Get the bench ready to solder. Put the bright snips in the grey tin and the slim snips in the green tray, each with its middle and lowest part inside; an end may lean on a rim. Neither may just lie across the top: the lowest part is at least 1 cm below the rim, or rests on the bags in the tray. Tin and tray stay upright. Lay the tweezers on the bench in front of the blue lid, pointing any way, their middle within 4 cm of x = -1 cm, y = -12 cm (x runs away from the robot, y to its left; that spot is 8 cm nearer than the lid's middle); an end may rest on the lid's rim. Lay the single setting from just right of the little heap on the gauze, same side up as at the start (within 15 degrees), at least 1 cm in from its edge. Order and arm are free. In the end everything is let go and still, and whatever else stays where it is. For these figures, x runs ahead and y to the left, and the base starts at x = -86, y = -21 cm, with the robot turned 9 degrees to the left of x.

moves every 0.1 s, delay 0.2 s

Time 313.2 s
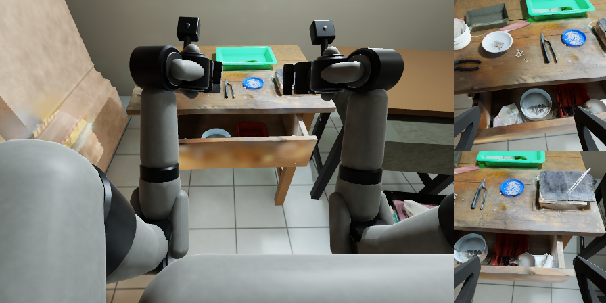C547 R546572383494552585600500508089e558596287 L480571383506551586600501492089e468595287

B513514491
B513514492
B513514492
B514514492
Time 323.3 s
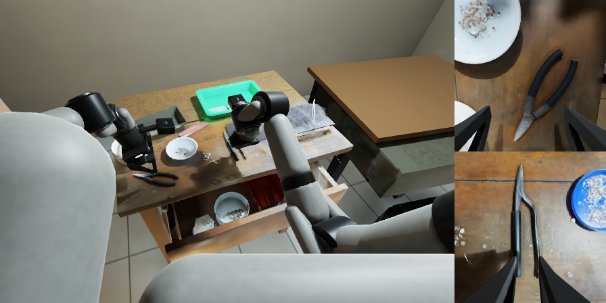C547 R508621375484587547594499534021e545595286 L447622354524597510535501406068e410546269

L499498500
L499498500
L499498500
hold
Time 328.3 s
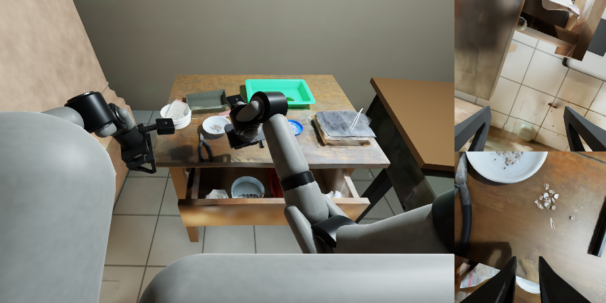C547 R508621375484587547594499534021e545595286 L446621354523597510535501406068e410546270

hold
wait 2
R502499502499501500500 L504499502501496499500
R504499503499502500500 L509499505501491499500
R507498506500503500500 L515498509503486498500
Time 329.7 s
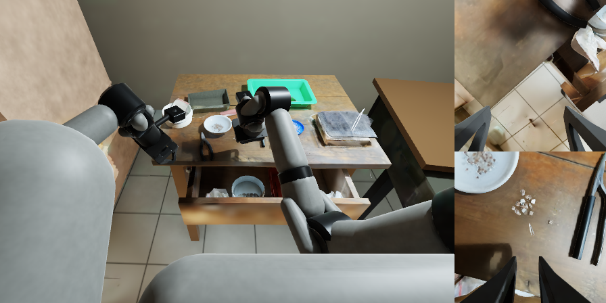C547 R514621381489587549597499524021e542593288 L456621363516594530577507436068e420568276

R513501508499506500500 L523499511504482496500
R512499509500506500500 L523499510504482496500
R513498510500506500500 L520499510503482497500
R514498510500506500500e490479498 L518500511503482497500
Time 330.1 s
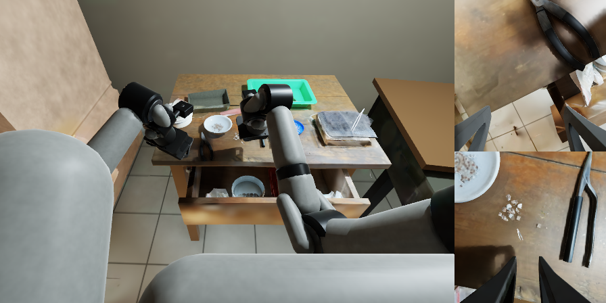C547 R518622384492587548599500516021e538591289 L465622368510591540592507462068e437584279

R514497509500506499500e489472496 L520498509503482496500
R509494508500505501500 L520495509504482497500
R510496506499505500500 L521494508503482496500
R510496503499504499500 L514495505502489497500
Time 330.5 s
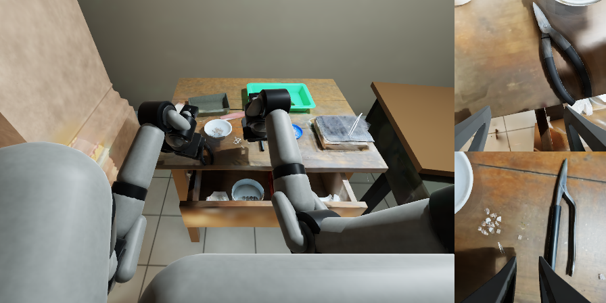C547 R523630388495587549600500510021e536593289 L472630372501589546599506486068e455598279

R508497504500503500500 L511496505502490497500
R510498506501504500500 L508499505501488499500
R510500506500504499500e492494502 L512500506502488497500
R506499504e492494501 L508499504501493498500
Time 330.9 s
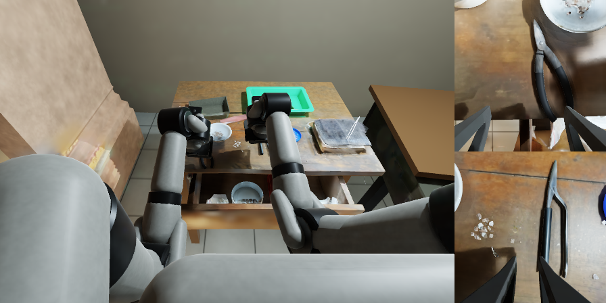C547 R525631389497587549600501506021e535591290 L475631374496588547600504500068e470601278

R502498503500502501500 L503500503501494499500
R504499503 L502500503501492499500
R508500504500503500500 L505500504502492499500
R508500504500503500500 L506500504502492499500
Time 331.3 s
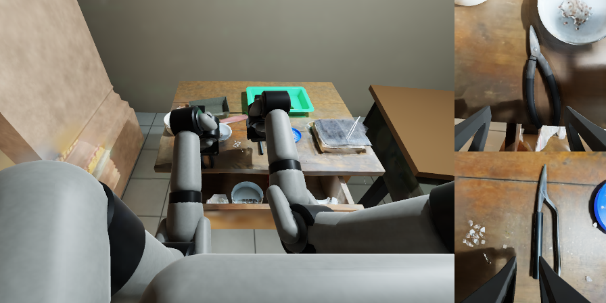C547 R527631391499587549600500503021e533589291 L478631375494587548600502509068e481601279

R507498504501503500500 L506500503501492499500
R505498503 L504500502501494499500
R504499501 L501499501
R504500500 L499500500e506497499
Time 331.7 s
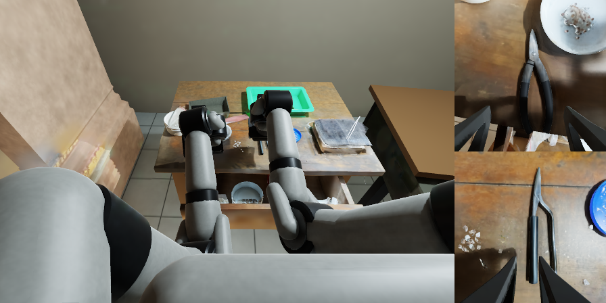C547 R528631392499587549600501501021e533589291 L480631377491586549598500518068e489600279

R504500500 L498499500e506497500
R504500500 L502498501
R504500500 L502498501
R503500500
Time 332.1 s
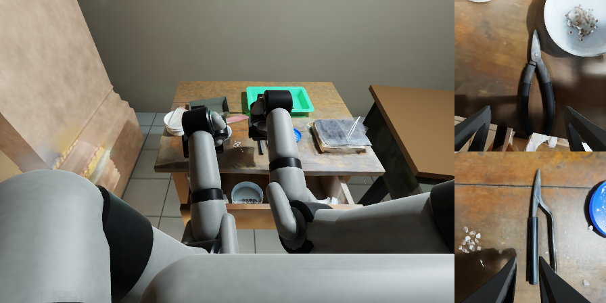C547 R528631392499587549600500501021e533589291 L480631377489586549598501519068e491600279

hold
L499498500
L499498500
hold
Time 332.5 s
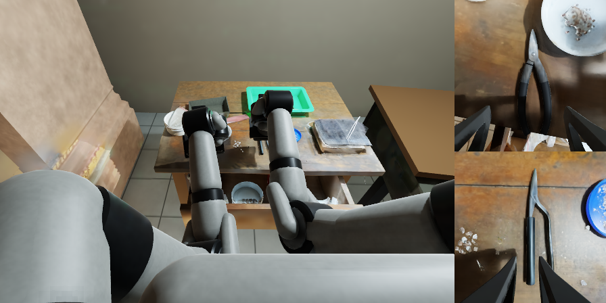C547 R529631392500587549600500500021e533589291 L480631377489587549598501519068e491600279

hold
hold
hold
hold
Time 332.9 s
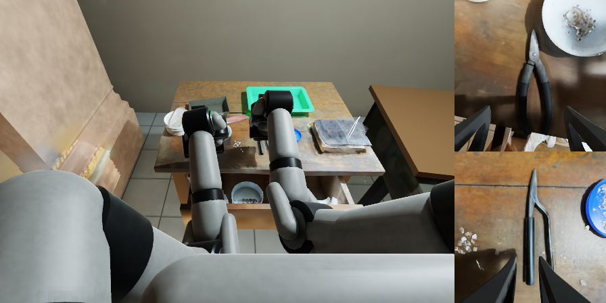C547 R529632393500587550600500500021e533589291 L480631377490586550598501519068e491600279

R501509503 L504509502499502500500
R502517505 L506517504499503500500
R502519503499499499500 L506519504499504500500
R501509502 L502511502
R501504504 L499510502e507498499
R502505505 L499509503e510496500
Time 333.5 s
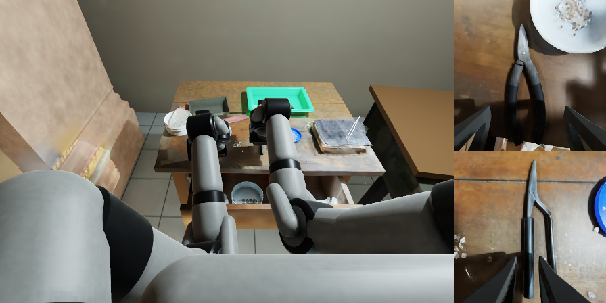C547 R529638394500587549600499501021e533588292 L482637378492587549599501515068e491600278

R500508503 L501509502
R500506502 L501509501
R500502502 L497508500
R500502502 L497508500
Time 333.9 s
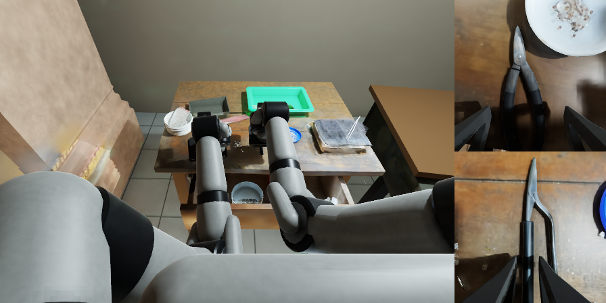C547 R529641394500587549600499501021e534588293 L483640380492586550599500515068e492599278

R500504502 L498508499e506498499
R501506501 L498509499e507498499
R501502501 L500506499
L499504498
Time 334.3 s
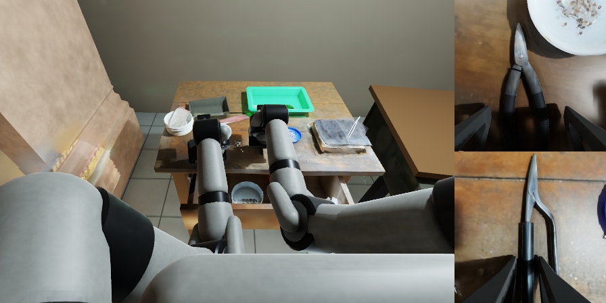C547 R529643395501587549600499501021e534587293 L482642380491586550599501515068e493599278

L498502499
L498502499
L498501499
L498502499
L498501499
L498501499
R499501499
R499503499
R500502499
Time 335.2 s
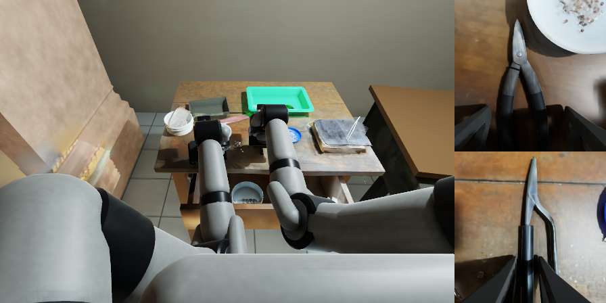C547 R529643396501587550600499501021e534587293 L483643380492586550599500515068e494599278

R500502499
R499502499
R499502498
R499502498
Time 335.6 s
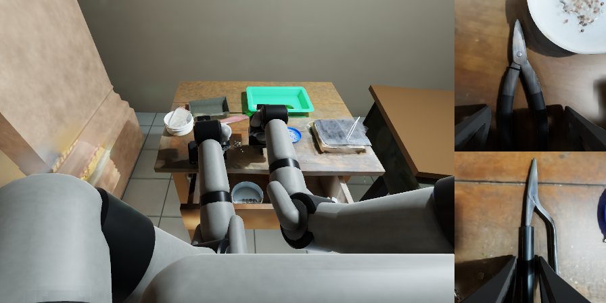C547 R529643396501587550600499501021e534587293 L483643380492586550599500515068e494599278

R500502498
R500502498
R499502498
R500502498
R500502498
R500502498
R500502498
R500502498
R500500498 L500499500
R500498498 L501498500
R500498499500500500492 L501498500500500500492
R500498499500500500492 L501498500500500500492
R500498500500500500489 L500498500500500500485
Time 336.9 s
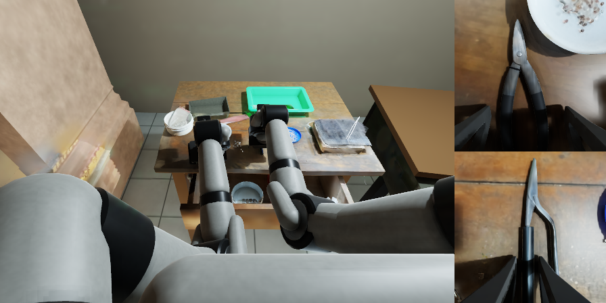C547 R529643396500587550600500501018e534587293 L483643380492586550599500515067e494599278

R501498500500500500491 L500498500500500500485
R501497500500500499492 L501498500500500500485
R501498500500500499495 L501498500500500500485
R501498500500500500495 L501498500500500500485
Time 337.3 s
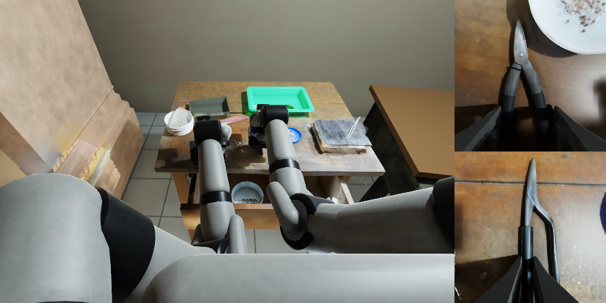C547 R529643396499587550600500501010e534587293 L482643380492586550599500515042e494599279

R500498500 L501498500500500500485
R501498500 L501498500500500500492
L500499500500500500492
L500499500500500500492
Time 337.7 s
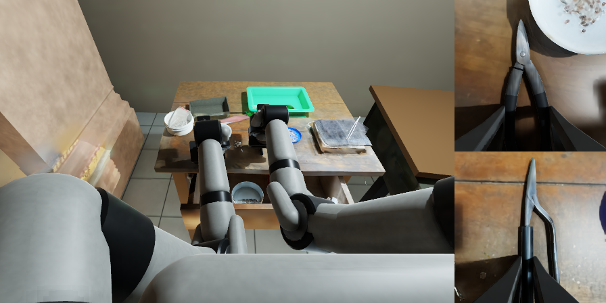C547 R529643396500587550600500501010e534587293 L482643380492586550599500515040e494599279

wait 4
R500494500 L496485497
R500489500 L492470494
R499490501 L494472500
R500485504 L497477508504506500490
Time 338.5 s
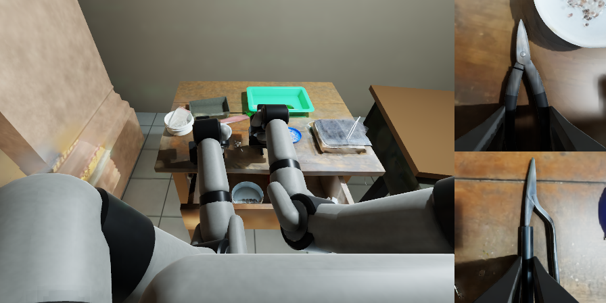C547 R530642394500588548600500500010e534587293 L480639377492588547599500516040e492599279

R502479505 L499477513505512499490
R508477506500500500490 L497479517507516500490
R512476509 L499483520508518500490
R515476510500500501490 L500488520507518500490
